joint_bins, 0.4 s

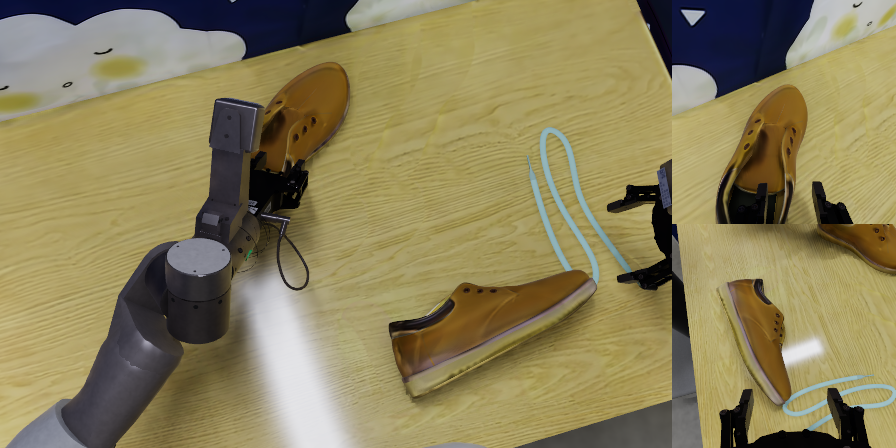R joints -86 66 86 -115 37 9 79, 256 -348 206, 15 60 -79, 97 -23 0, 70. L joints -30 24 51 -111 -73 49 43, 473 -23 117, 62 -46 -63, -51 -85 12, 41. Camera 104 12 1051, 29 -8 -95, -27 -96 0

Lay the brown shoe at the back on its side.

126 128 130 128 129 128 127 254 124 131 133 128 123 124 129 150
